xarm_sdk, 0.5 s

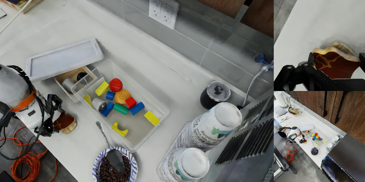R 556 -157 23, 6 -12 -99, 85 53 -1, 77. Camera 577 -527 707, 35 29 -89, 63 -78 0
arm.set_servo_cartesian([556.4, -156.6, 23.2, -179.3, 7.7, 122.2])
arm.set_gripper_position(738)

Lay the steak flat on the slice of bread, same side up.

arm.set_servo_cartesian([562.4, -161.8, 18.2, -179.8, 9.1, 121.1])
arm.set_gripper_position(357)
